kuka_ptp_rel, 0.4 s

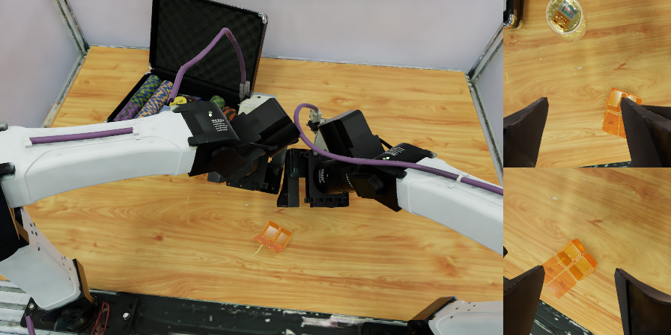R joints 38 78 48 -24 -9 28, 230 -77 102, 36 48 -80, 30 -87 -38, 69. L joints -57 94 76 -46 -27 -44, 245 21 145, 58 -8 -81, -12 -99 2, 73. Camera -110 -17 719, 55 5 -84, 10 -99 0

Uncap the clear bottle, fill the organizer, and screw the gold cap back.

R: PTP_REL {A1 -2.90, A2 -1.38, A3 -6.54, A4 12.76, A5 -5.86, A6 -8.02}
R: GRIP(77.4)
L: PTP_REL {A1 7.18, A2 10.36, A3 15.07, A4 -10.71, A5 6.17, A6 1.83}
L: GRIP(68.1)
